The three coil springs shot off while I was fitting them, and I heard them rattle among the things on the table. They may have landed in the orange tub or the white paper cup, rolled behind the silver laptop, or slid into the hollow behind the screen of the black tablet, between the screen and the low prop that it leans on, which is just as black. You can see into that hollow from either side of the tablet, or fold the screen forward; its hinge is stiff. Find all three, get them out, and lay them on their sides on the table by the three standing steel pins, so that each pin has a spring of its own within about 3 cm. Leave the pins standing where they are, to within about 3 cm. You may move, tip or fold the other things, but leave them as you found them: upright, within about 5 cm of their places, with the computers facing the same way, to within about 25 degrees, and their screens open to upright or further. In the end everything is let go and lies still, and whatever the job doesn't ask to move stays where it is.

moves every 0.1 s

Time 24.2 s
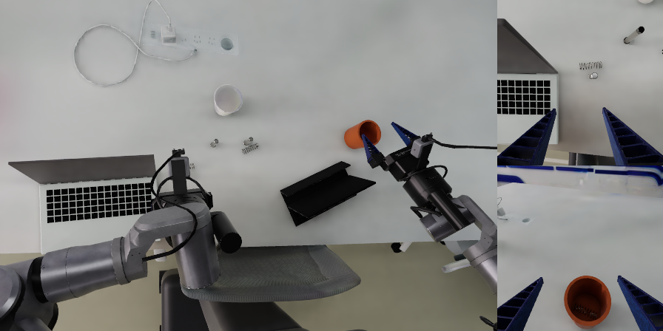C575 R640694303466539586593499538102e669622191 L506701259495593536599500512064e447631216

R507500501501500501500 L501500499501501500500e498493503
R506498502502500501500 L500500498e497492503
R506499502 L499499499
R504499501501500501500
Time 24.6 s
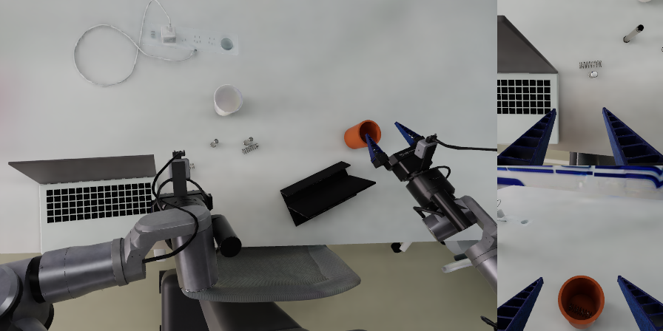C575 R642694304465537586593499537102e669622191 L506701258495593536599500512064e447629217

hold
hold
hold
hold
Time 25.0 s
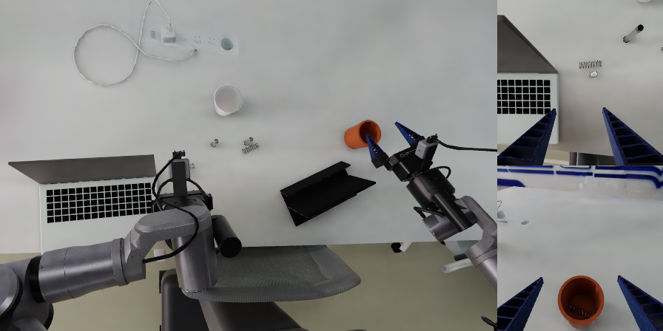C575 R643694304465536586593500538102e669622191 L506701258495593536599500512064e447629217

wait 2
R499506501
R499511502
R498523502
R498530503
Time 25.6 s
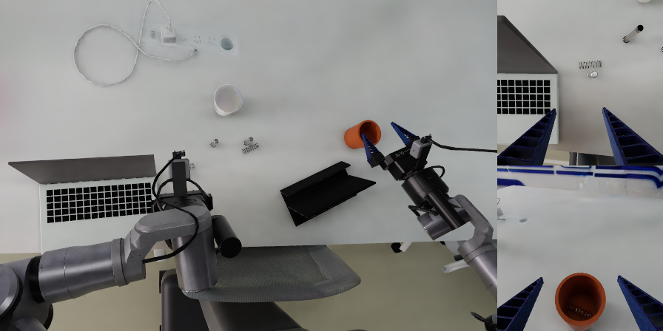C575 R642700305465536586593500538102e667627194 L506701258495593537599500512064e447629217

R498535503
R499534504
R500532503
R500530502
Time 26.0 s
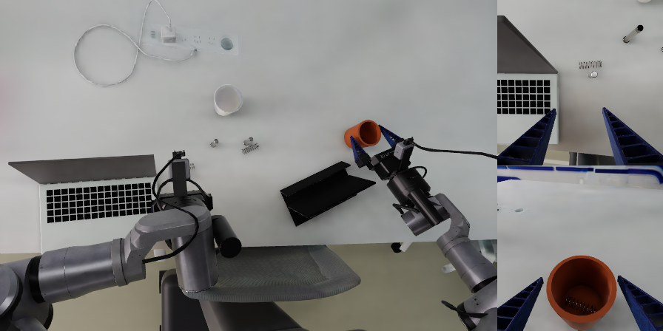C575 R642713306465536586593500538102e660636199 L506701258495593537599500512064e447629217

R501525501
R501522500
R501513500500501500462
R500505500500501500462
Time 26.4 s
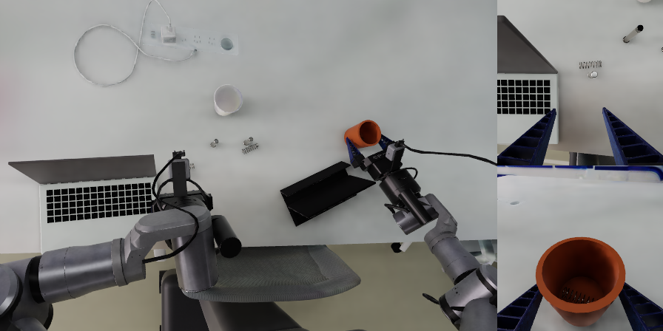C575 R642720306465536587593500537083e655641202 L506701258495593537599500512064e447629217

R500500501500500500475
R500500500500500500490
R500500500500500500490
R500501500500500500490
R499491500
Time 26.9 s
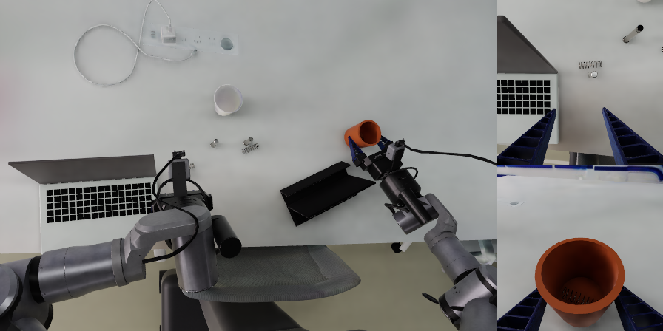C575 R642719306465536587593500537076e656640202 L506701258495593537599500512064e447629217

R499480501
R498469503
R496464504
R497477502
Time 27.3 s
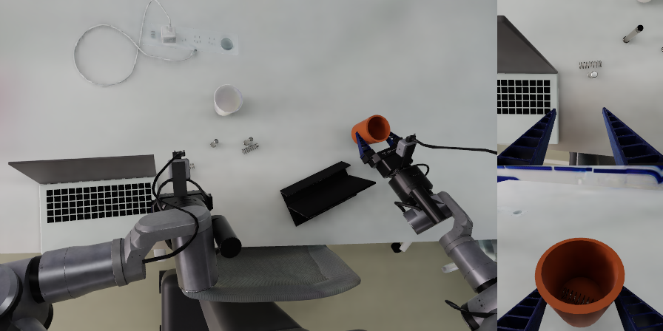C575 R642708307465536587593500537076e662634198 L506701258495593537599500512064e447629217

R498492500
R499502498
hold
hold
R496501500498502502490
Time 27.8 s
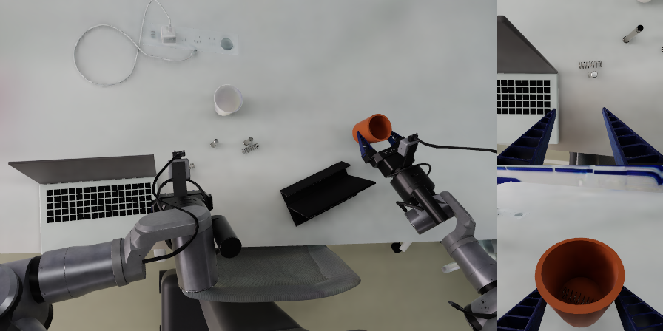C575 R641708307466536587593500537076e663633198 L506701258495593537599500512064e447629217

R492501501495504505490
R485500503492507510490
R482499505490509512490
R479498506489510513490
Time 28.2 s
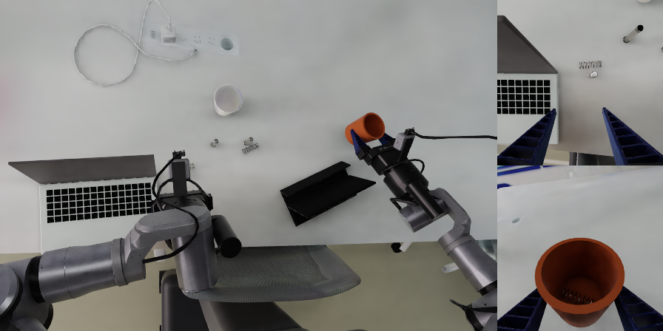C575 R636709308470543585595518525076e663632198 L506701258495593537599500512064e447629217

R479497506489510512490
R479497506490510512490
R478497506490510513490
R479498505489510513490
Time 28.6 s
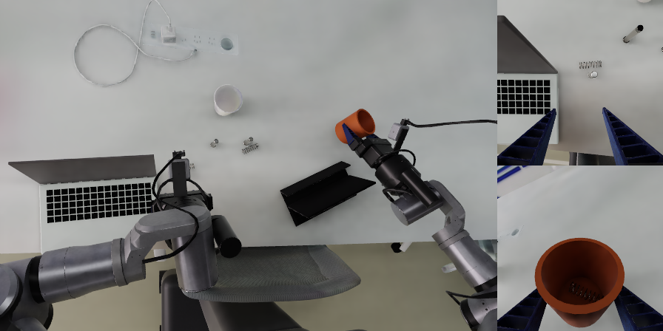C575 R628709309474552581593537505076e661634199 L506701258495593537599500512064e447629217

R479498506489509513490
R479498506490510513490
R480499506490510512490
R480499505490511513490
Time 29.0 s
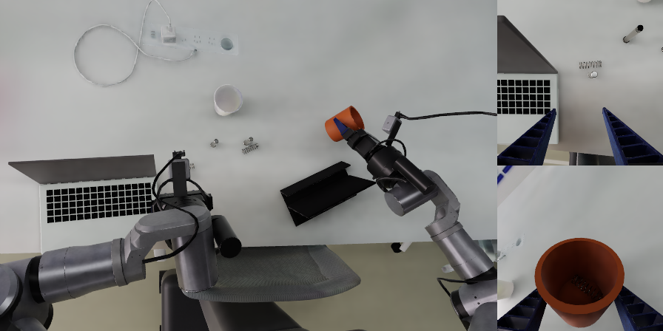C575 R621710311476559577585551487076e659636202 L506701258495593537599500512064e447629217

R482498506490511513490
R481498505490511512490
R482499506490512512490
R482499506491512512490
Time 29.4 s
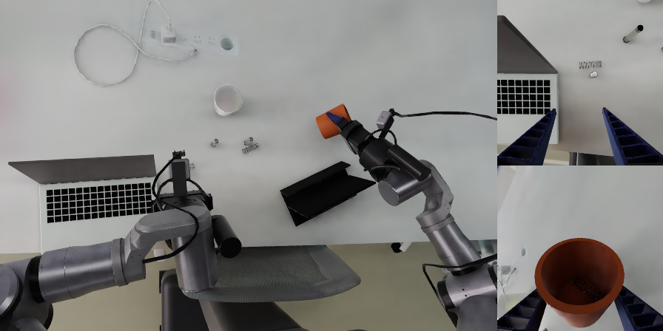C575 R613710312477567570568563463076e654640206 L506701258495593537599500512064e447629217

R484500506491513511490
R486501505491514511490
R485500505491514511490
R486501505491514510490
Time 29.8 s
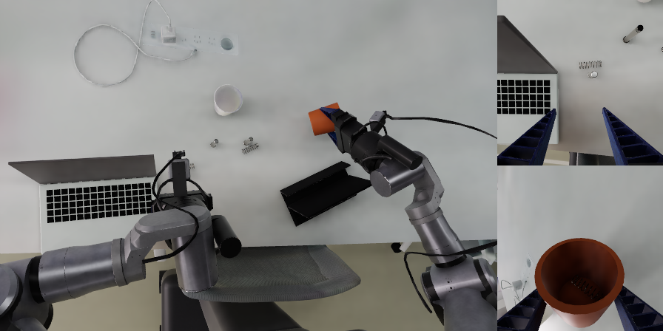C575 R607712314479573565548566442076e647645209 L506701258495593537599500512064e447629217

R486501505492514510490
R487502505492514510490
R488502504491515509490
R488502505492516509490
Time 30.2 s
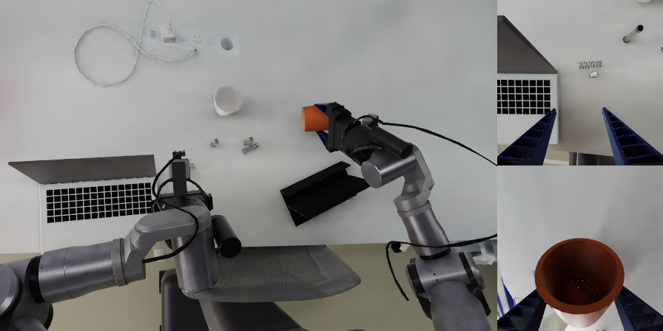C575 R602713315482578560528563427076e641647212 L506701258495593537599500512064e447629217

R488502504492515509490
R489503503492516509490
R490502504492516508490e478507508
R489503503492516508490
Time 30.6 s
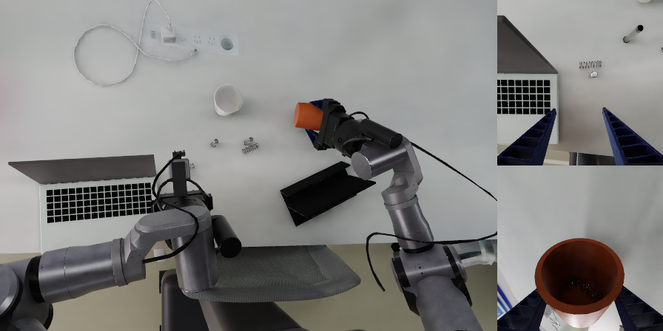C575 R597714315485582555502556417076e634650216 L506701258495593537599500512064e447629217

R490503504492517508490
R490503504492516507490
R490503503492516507490
R490503503492517507490
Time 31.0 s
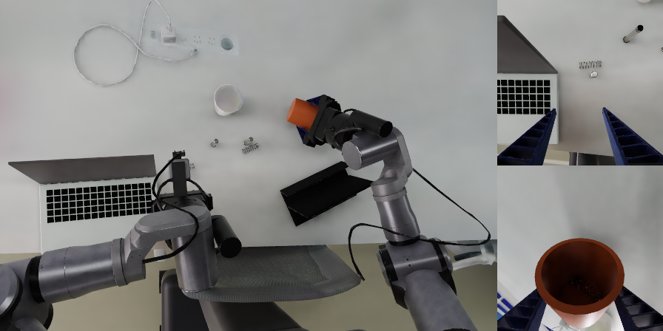C575 R593716316488587547473543414076e625651220 L506701258495593537599500512064e447629217

R490504503492517507490
R490503503492516508490
R490504503492516508490
R491504503492517507490
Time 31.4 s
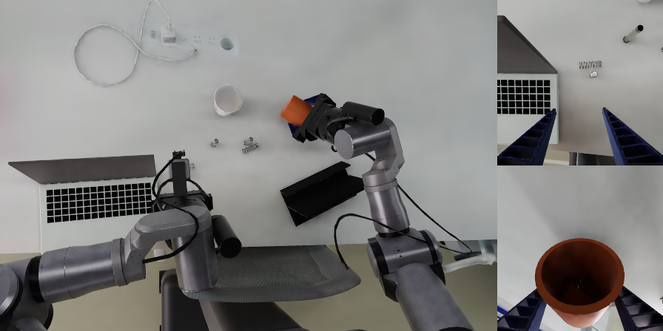C575 R589718317489591540448528419076e618649225 L506701258495593537599500512064e447629217

R490504502492517507490
R490503502492516507490
R491503502493514507490
R494502502495510505490
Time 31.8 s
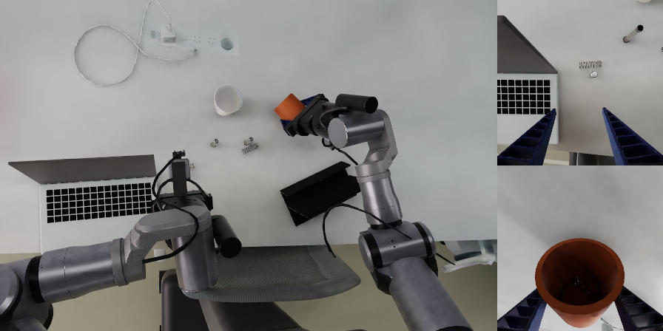C575 R585719318487594533430515430076e613648228 L506701258495593537599500512064e447629217

R498501501502506504490
R499499502509504505490
R499500500511504506490e519517476
R499499500510504507490e519514477
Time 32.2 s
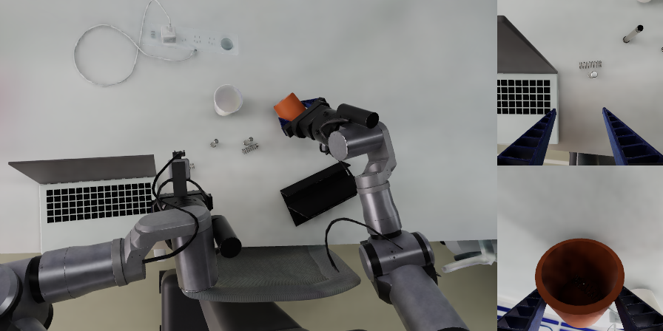C575 R584719319482588544424516437076e616652222 L506701258495593537599500512064e447629217

R500497500510503506490
R500496500510504507490
R501495501510504507490
R500496500510504507490
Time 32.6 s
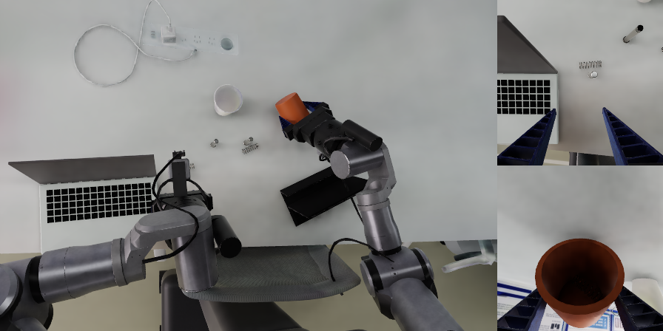C575 R584718319477579557420518443076e620657213 L506701258495593537599500512064e447629217

R500496500510504507490
R500496500510503508490e510506481
R500497500510503508490e511504483
R501498499510503507490
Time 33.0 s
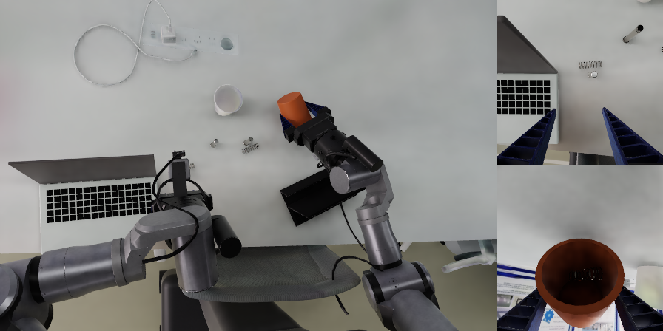C575 R584716319472567569415517450076e622660205 L506701258495593537599500512064e447629217

R499500499505502504490
hold
hold
hold
